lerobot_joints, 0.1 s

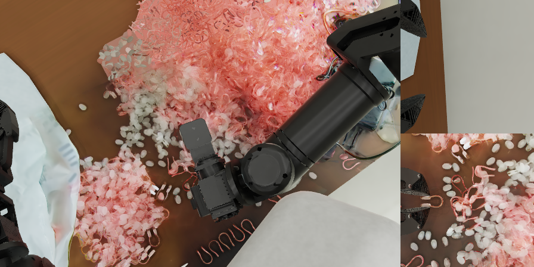R joints -60 -33 112 -116 -140 -22 -69, 235 -48 32, 0 0 -100, -25 -97 0, 17. L joints -2 9 1 -119 10 43 -5, 590 218 268, 94 -16 -29, -16 -99 2, 92. Camera 186 20 1069, 17 -12 -98, -57 -82 0
{"right_j1.pos": -60.2, "right_j2.pos": -32.5, "right_j3.pos": 112.4, "right_j4.pos": -116.1, "right_j5.pos": -139.5, "right_j6.pos": -21.7, "right_j7.pos": -68.7, "right_grip.pos": 19, "left_j1.pos": -1.8, "left_j2.pos": 8.9, "left_j3.pos": 1.4, "left_j4.pos": -119.1, "left_j5.pos": 10.0, "left_j6.pos": 43.1, "left_j7.pos": -5.4, "left_grip.pos": 100}

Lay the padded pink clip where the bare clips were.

{"right_j1.pos": -59.8, "right_j2.pos": -33.7, "right_j3.pos": 113.2, "right_j4.pos": -116.8, "right_j5.pos": -138.8, "right_j6.pos": -21.6, "right_j7.pos": -68.0, "right_grip.pos": 11, "left_j1.pos": -1.8, "left_j2.pos": 8.9, "left_j3.pos": 1.4, "left_j4.pos": -119.1, "left_j5.pos": 10.0, "left_j6.pos": 43.1, "left_j7.pos": -5.4, "left_grip.pos": 100}
